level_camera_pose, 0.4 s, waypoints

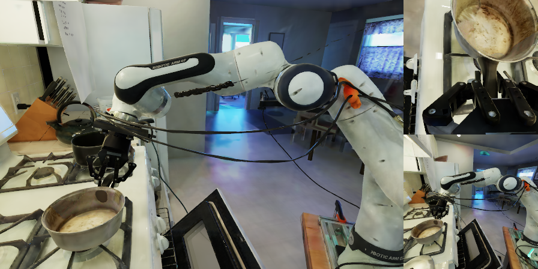R -252 358 523, -11 80 -59, -94 -28 -20, 24. Camera 441, 1 34 94, 100 -3 0
R437590381489580441406472480024

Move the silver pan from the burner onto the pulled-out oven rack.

R436587381489580441406473481000
